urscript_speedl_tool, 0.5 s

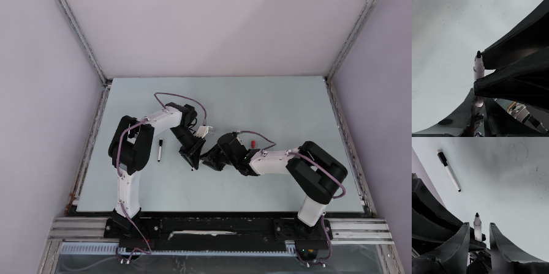R -36 898 437, -58 66 48, 50 75 -42, 25. L -68 900 411, 50 76 -41, 60 -64 -48, 8. Camera 974, -3 86 51, 100 3 0

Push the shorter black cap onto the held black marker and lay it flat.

speedl(in_tool([0.037, 0.076, -0.093, -0.30, 0.01, -0.57]), a=5) # right
rq_move(166) # right
speedl(in_tool([0.001, 0.001, 0.002, 0.00, 0.00, -0.01]), a=5) # left
rq_move(255) # left
